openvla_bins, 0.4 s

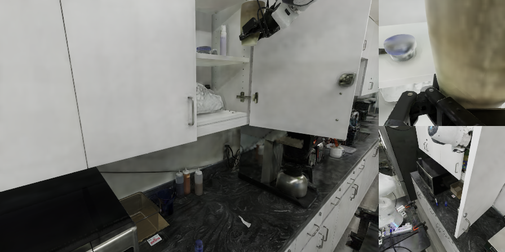R 245 -365 764, -43 16 89, 89 -10 45, 75. Camera 685, -2 -97 -23

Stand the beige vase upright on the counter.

131 163 118 127 103 122 100
